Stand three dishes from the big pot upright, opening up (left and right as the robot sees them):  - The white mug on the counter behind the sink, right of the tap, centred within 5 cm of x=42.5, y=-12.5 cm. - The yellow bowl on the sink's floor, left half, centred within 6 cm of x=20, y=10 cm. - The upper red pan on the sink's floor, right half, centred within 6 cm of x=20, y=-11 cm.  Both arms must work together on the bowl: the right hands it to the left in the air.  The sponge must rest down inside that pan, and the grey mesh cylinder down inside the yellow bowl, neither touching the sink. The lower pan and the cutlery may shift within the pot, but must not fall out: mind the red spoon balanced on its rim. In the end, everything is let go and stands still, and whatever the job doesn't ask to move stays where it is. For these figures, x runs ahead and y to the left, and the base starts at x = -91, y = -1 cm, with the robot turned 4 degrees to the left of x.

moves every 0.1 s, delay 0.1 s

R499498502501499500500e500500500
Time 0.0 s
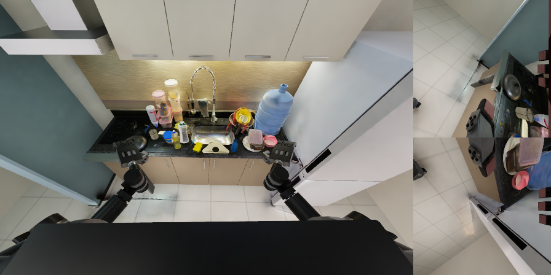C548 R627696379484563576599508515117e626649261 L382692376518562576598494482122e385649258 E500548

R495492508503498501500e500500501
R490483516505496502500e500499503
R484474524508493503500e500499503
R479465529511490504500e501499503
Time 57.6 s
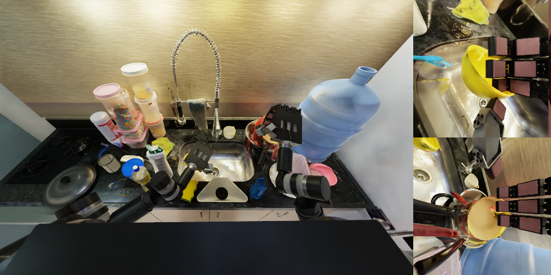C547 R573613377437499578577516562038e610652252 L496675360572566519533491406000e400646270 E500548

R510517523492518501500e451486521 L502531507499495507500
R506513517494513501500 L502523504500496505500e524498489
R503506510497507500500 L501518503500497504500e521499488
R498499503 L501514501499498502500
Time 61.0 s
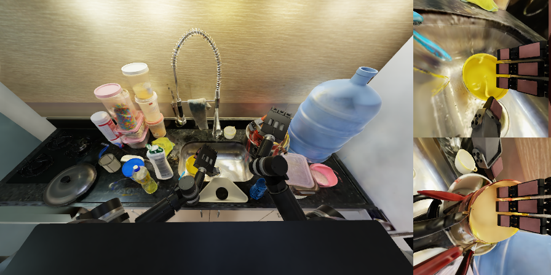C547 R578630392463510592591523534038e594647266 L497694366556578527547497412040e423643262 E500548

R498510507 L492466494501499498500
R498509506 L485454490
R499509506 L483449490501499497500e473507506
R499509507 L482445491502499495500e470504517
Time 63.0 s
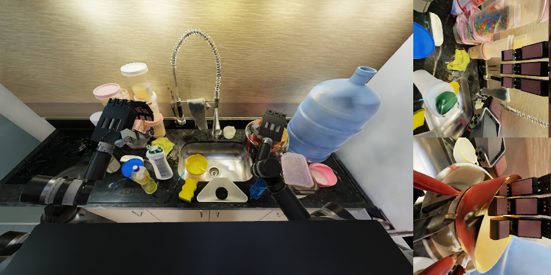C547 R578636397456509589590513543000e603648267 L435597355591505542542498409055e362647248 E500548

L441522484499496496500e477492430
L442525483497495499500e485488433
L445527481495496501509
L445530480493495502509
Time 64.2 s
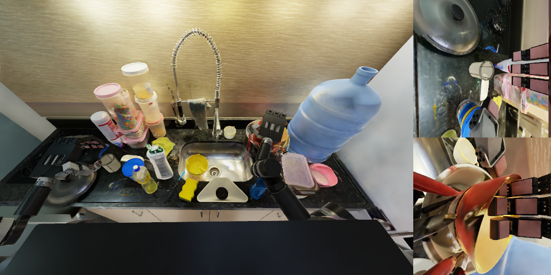C547 R578636397456509589590513543000e603648267 L368636337579525556561479423083e338624192 E500548

L480526507495498503505
L485520507497499502505
L492511504
L498502501
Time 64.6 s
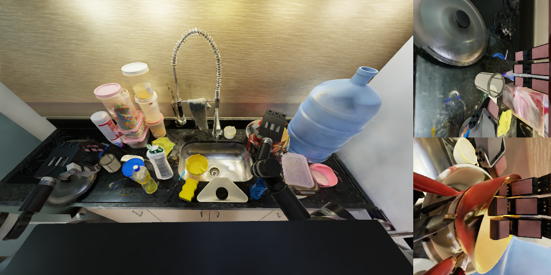C547 R578636397456509589590513543000e603648267 L359647340577531556563476426088e335623195 E500548

hold
hold
R501495498
R502490496
R502489495
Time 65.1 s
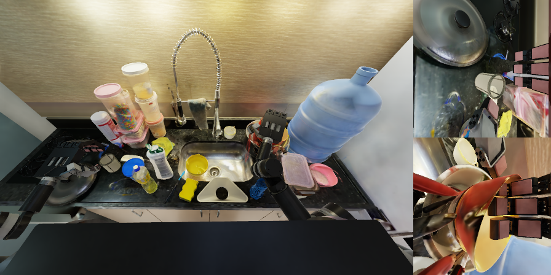C547 R579634397456509589590513543000e603648267 L359647340577531556563476426087e335623195 E500548

R502490495
R502489496
R502488496
R502487495
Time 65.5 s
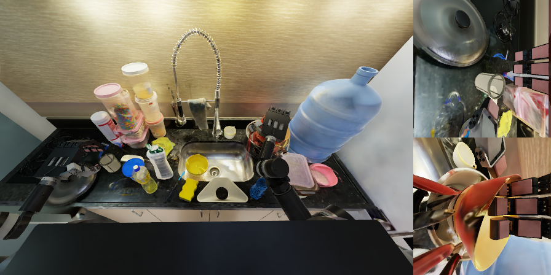C547 R580629395456509589590513542000e602648266 L359647340577531556563476426087e335623195 E500548

R502486495
R502484497
R501482498
R501481498
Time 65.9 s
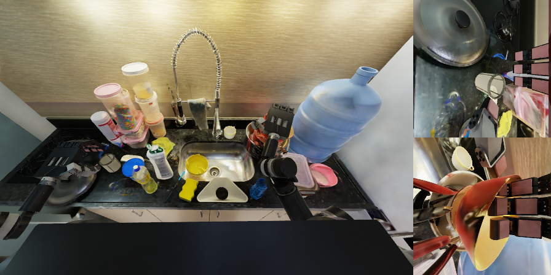C547 R581623393456509589590513542000e602648265 L359647340577531556563476426087e335623195 E500548

R501480498e490498500
R500479498e489498500
R500481498
R500489500
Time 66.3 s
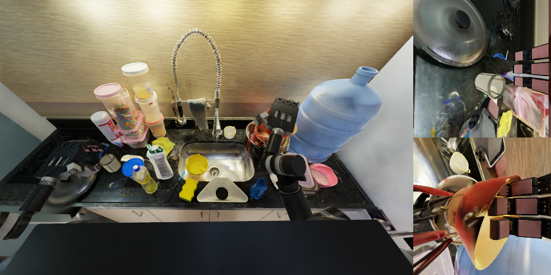C547 R581614392456509589590513542000e598647266 L359647340577531556563476426087e335623195 E500548

R500497500
hold
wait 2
R485500491497498499500
R469499482494495498500
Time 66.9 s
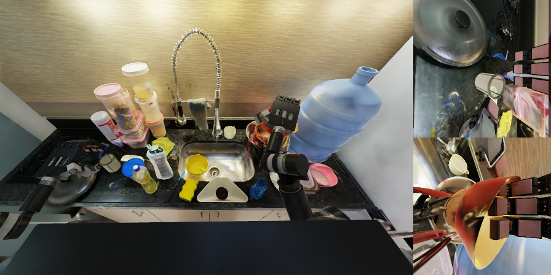C547 R580612391456510589589513543000e597647266 L359647340577531556563476426087e335623195 E500548

R459498477493493498500
R454498474492493498500
R452498473491493499500
R452498473490493500500
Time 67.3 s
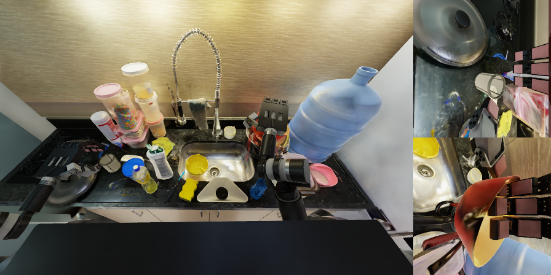C547 R562612380449523583586514549000e587646262 L359647340577531556563476426087e335623195 E500548

R453500472491493500500
R453501471491493500500e480492501
R455506471490492500500e486494504
R456509472491491500500
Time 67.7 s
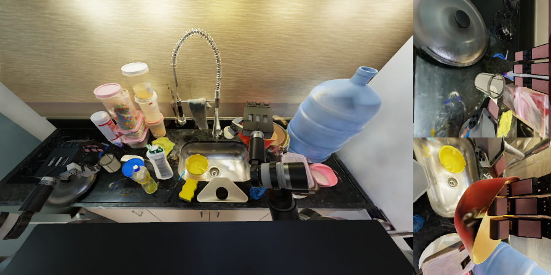C547 R542613367440536572580522556000e577643260 L359647340577531556563476426087e335623195 E500548

R461521473492490500500
R465530474493489501500e511508495
R474540480496489501500e527514497
R480545486499489500500
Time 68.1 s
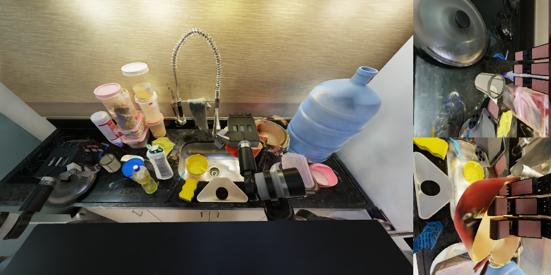C547 R525623356430542557570529565000e577643257 L359647340577531556563476427087e335623195 E500548

R484551491500491500500
R486553497502493501500
R490555504502496499500
R492555509502498497500
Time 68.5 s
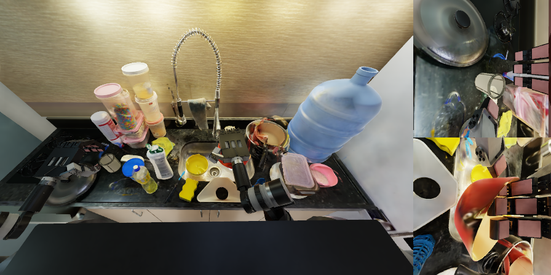C547 R518645353422540548561529574000e589650252 L359647340577531556563476426087e335623195 E500548

R495553513501500497500
R500552516500502496500
R504551517499503495500
R507550518498503495500
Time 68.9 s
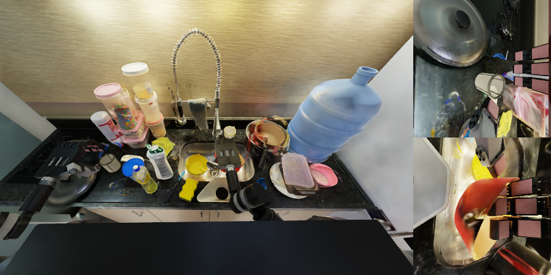C547 R516668359424542550563526574000e592650252 L359647340577531556563476426087e335623195 E500548

R510546517497503496500
R512544515496503496500
R511535511497503497500
R509526508498502498500
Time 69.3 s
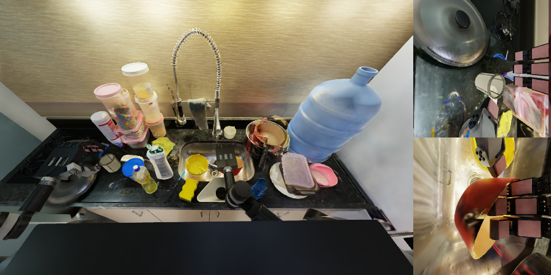C547 R520688366429549551567526569000e590649257 L359647340577531556563476426087e335623195 E500548

R507520506498501498500
R507515504498501498500
R505511503
R503508502
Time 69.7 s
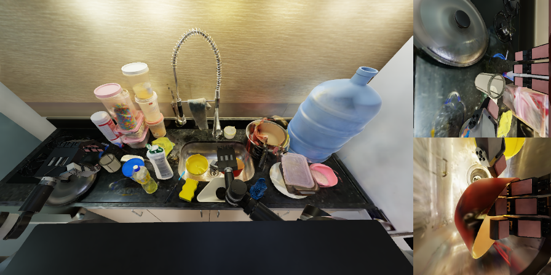C547 R523696369431552551569526567000e589648260 L359647340577531556563476426087e335623195 E500548

R503507502499501500500
R503506502
R502506502499501499500
R502507501
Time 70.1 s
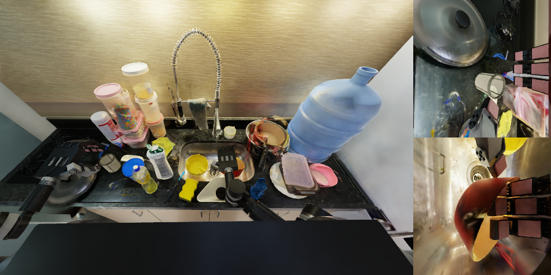C547 R525699370432553551570527566000e589648261 L359647340577531556563476426087e335623195 E500548

R501507501498500499500
R502507501497500498500
R501507501496500499500
R501508500495500498500
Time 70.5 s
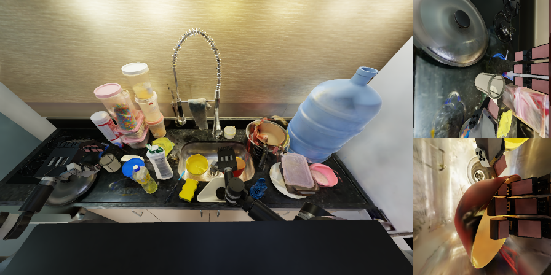C547 R525702370434556549571527565000e588647262 L359647340577531556563476426087e335623195 E500548

R501507500495500498500
R499507500494500498500e500497510
R500504501497500499528e501498509
R500500502500500500528
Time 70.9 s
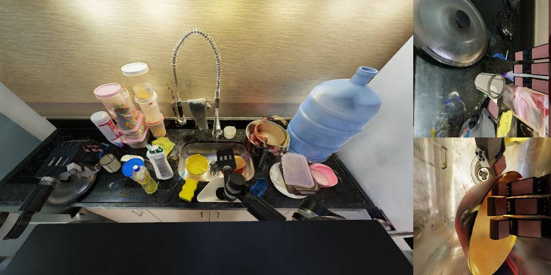C547 R525705370435562544572530563009e587646264 L359647340577531556563476426087e335623195 E500548

R501501500500500500511
hold
hold
hold
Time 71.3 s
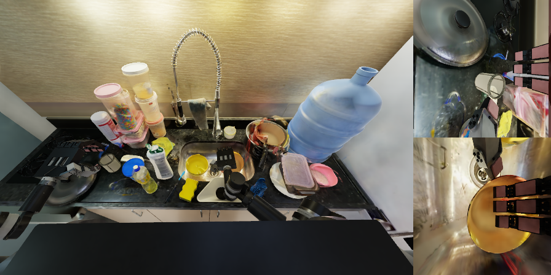C547 R525705370435562544572530563029e587646265 L359647340577531556563476426087e335623195 E500548

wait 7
R499497500500500500508
R499494500500500500508
R499488500
R498484500
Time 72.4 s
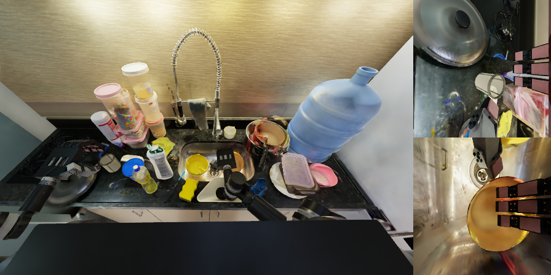C547 R525703370435562544572530563037e587646265 L359647340577531556563476426087e335623195 E500548

R493480499501499501500
R488477497503498501500
R475472491510493502500
R462467486515489502500
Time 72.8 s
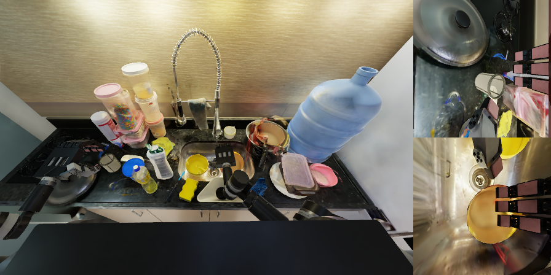C547 R520693369433559545569528567036e588647263 L359647340577531556563476426087e335623195 E500548

R463464482518485500500
R466462480520481499500
R474466478518480497500
R480468477517480495500e528508491
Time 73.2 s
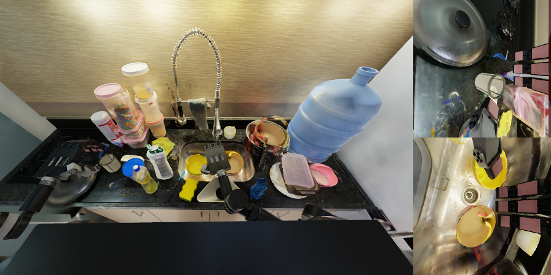C547 R505677361421546541549507587036e595650260 L359647340577531556563476426087e335623195 E500548

R484471476516479494508e531507490
R488475475515478493508
R488478472512477492507
R486481470509476491507e529501498
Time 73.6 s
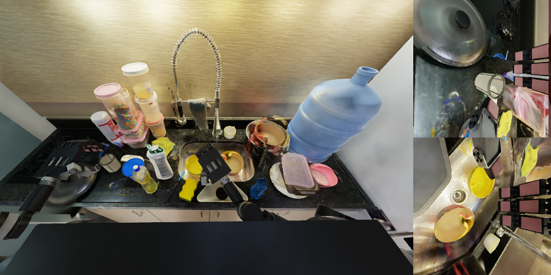C547 R497664349414546523516481597046e609652259 L359647340577531556563476426087e335623195 E500548

R486487471503477491510e501507466
R493494483500488494509
R492491480498486495500
R486493471495478489512
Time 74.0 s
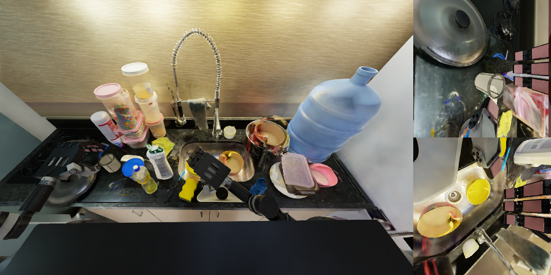C547 R491659337417556500483476596059e610653251 L359647340577531556563476426087e335623195 E500548

R489496474492479488513
R491494479493478488513
R495495484493478488510
R498495491495483491507
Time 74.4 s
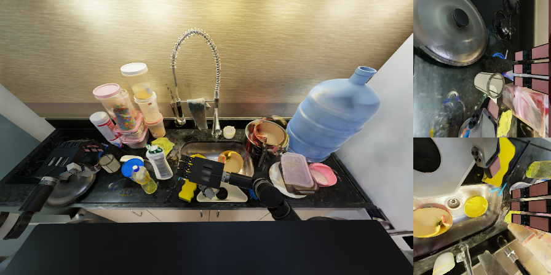C547 R487658325435568465448494585080e601651254 L359647340577531556563476426087e335623195 E500548

R500496496497487493500
R500498498498494496500
R500498502
hold
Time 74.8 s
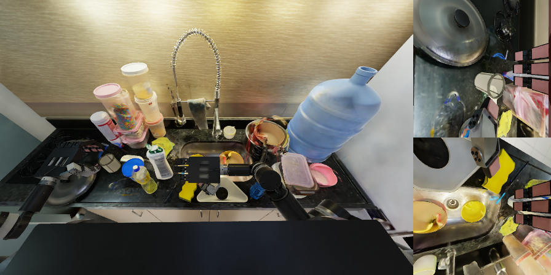C547 R487657323448571453435503576085e601648268 L359647340577531556563476426087e335623195 E500548

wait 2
R497510500500499500500
R494520499500498501500
R495522498
R496522499499498500500
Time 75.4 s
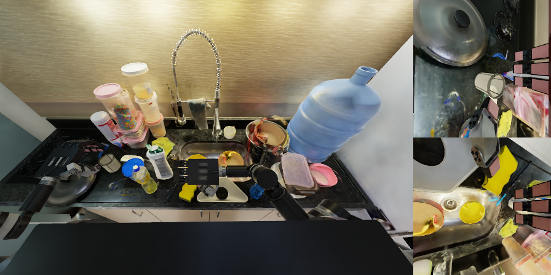C547 R485662323448571452434502575085e601648268 L359647340577531556563476426087e335623195 E500548

R498518499
R500515500
R500513500
R500512500
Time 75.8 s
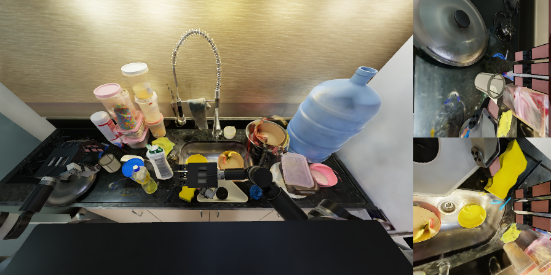C547 R484669322448570451433502574085e602648268 L359647340577531556563476426087e335623195 E500548

R498507500500500500491
R497502500500500500491
R496500501500500500493
R496500501500500500491
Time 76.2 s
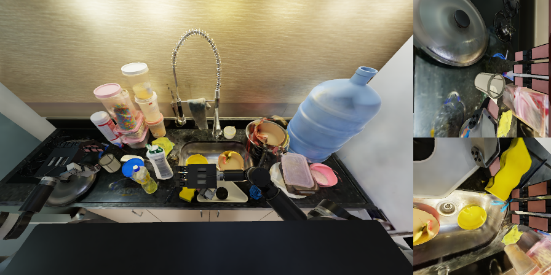C547 R483672323448570451433502574071e602648267 L359647340577531556563476426087e335623195 E500548

R498500501500500500490
R500501500500500500489
hold
hold
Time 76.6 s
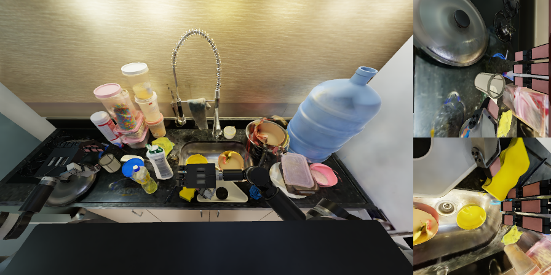C547 R483672323448570451433502574055e601648268 L359647340577531556563476426087e335623195 E500548

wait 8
R501491502
R502482503
R503480504
R503480503
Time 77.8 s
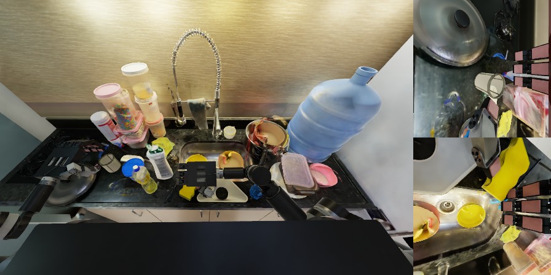C547 R483667323449570451433503574055e601647269 L359647340577531556563476426087e335623195 E500548

R501489502
R500498501
hold
hold
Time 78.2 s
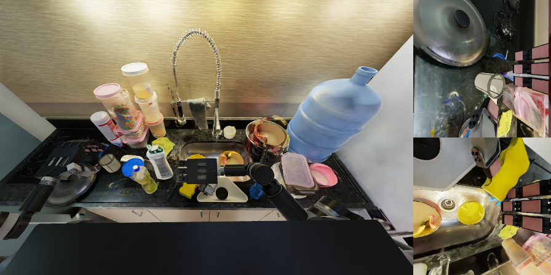C547 R484663324448570451433502574055e602647269 L359647340577531556563476426087e335623195 E500548

R507499504503506502500
R514497508507512504500
R522498511509517506500
R527498514511521508500
R530499515510522508500
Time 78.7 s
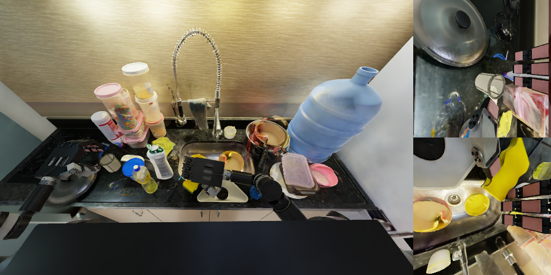C547 R491661329434570473450487586055e606652256 L359647340577531556563476426087e335623195 E500548

R531501516508522508500
R533502519507523508500
R534504520506524508500
R535506523504525507500
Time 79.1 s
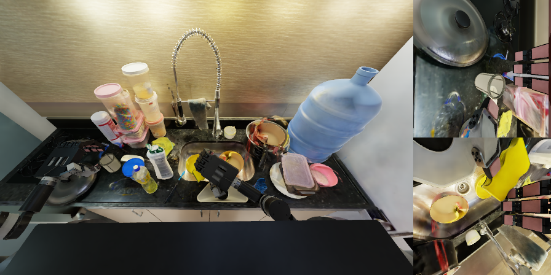C547 R505660339422562509487470595055e612654239 L359647340577531556563476426087e335623195 E500548

R536508526502525505500
R535508530501525502500
R534509533499525499500
R530513532495524495500
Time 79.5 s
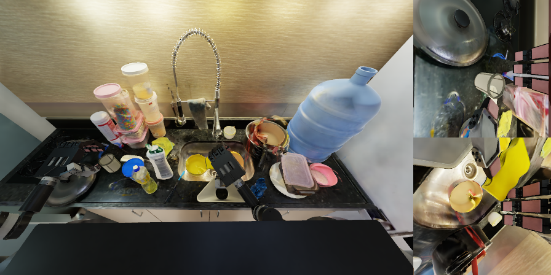C547 R520663351427557539523467591055e615654241 L359647340577531556563476426087e335623195 E500548

R526514531492523491500
R520516528490521488500
R514518524489518486500
R510522519486515487500
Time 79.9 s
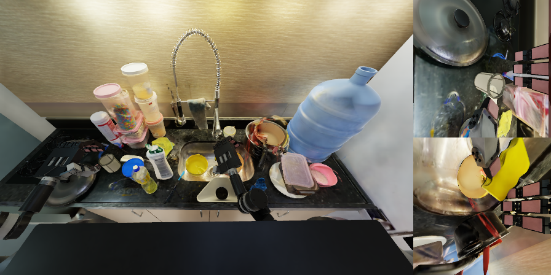C547 R534670366460573555551468580055e584648236 L359647340577531556563476426087e335623195 E500548

R508524517483514487500
R507530510480512491500
R507534505478510494500e488486545
R508531502481508498500e501493540
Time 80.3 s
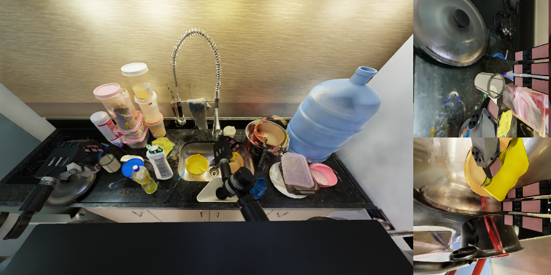C547 R539683372486592537561479576055e563637246 L359647340577531556563476426087e335623195 E500548

R506523501486505501500
R505519498490504502500
R503514498492503502500
R504515497492502502500e511503518
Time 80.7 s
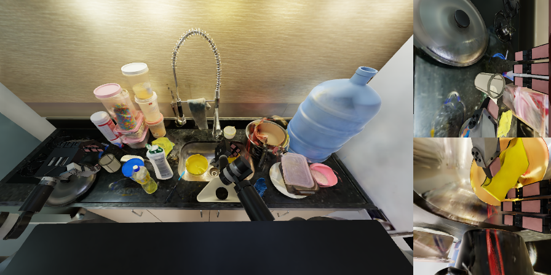C547 R541693371488598518567495574055e563634258 L359647340577531556563476426087e335623195 E500548

R504515497492502503500e515505519
R504507501496501501522
R501501502500501500522
R500500500500500500505
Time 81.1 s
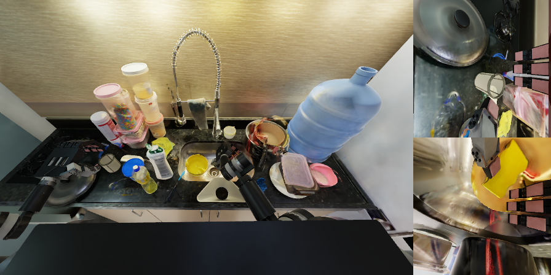C547 R543698370486599509569503572074e566635263 L359647340577531556563476426087e335623195 E500548

hold
hold
hold
hold
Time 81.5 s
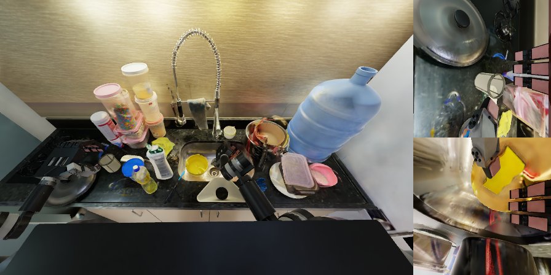C547 R543697370486599509569503572075e566635262 L359647340577531556563476426087e335623195 E500548

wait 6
R491492502505497503500 L501508502
R482483504511494507500 L501516505
R473475499513488509500 L501518504
R465469495513484509500e529524478 L500517503499501500500
R464467484508482508500e541524491 L500516502e507507503
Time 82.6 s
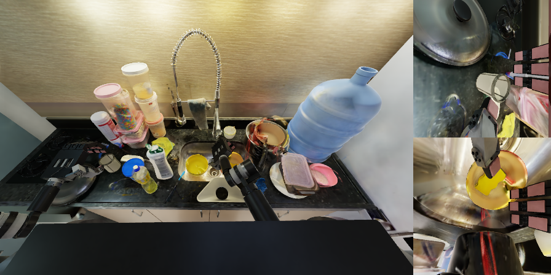C547 R532688371472594522558498582075e570640254 L359653341577532555563476426088e339627196 E500548

R466463477504479505500 L499515502
R474464467498482505500 L499514502
R482464460493484504500 L499512502
R492462458492490506500e520504510 L499511501
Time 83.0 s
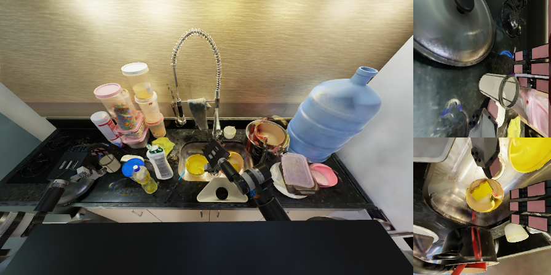C547 R519672358459590513532501595075e585648254 L359660342577532555563475426087e342630197 E500548

R502461457491496507500e510502505 L499511501
R510458463493501509500 L499506503
R515454468495507512500 L499501504
R518450477499512514500 L499500504500500500491
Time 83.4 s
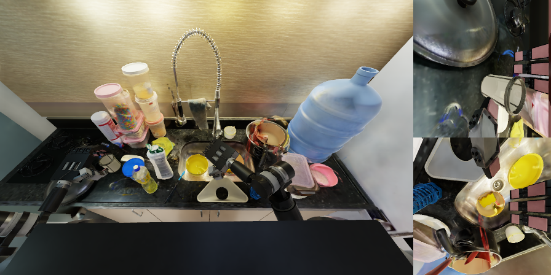C547 R521654340447585500528517595075e589648254 L359663343577532555563475426088e344632198 E500548

R520447486502515515500e489498490 L499500504500500500491
R520447494505517516505e490498494 L499500504501500500494
R520444502510519516505 L498500504501500500493
R518448506510519515500 L499500502500500500484
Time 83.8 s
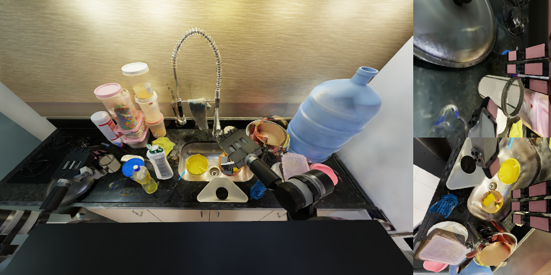C547 R530630336431569519545522587079e583647248 L358663345577532555563476426072e344632199 E500548

R515451510511518515500e483494494 L500500501500500500483
R511463508509514512500e491497502
R508473507507510507500
R504486504504505503500
